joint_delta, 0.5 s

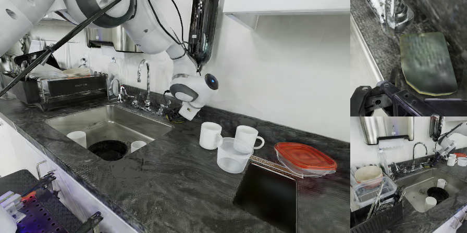R joints -15 46 4 -89 59 134 64, 755 -28 12, 36 60 -72, 86 -51 0, 85. Camera 16 -456 360, 80 48 -37, 54 -84 8

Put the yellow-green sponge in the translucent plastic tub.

R500495500493502501498447
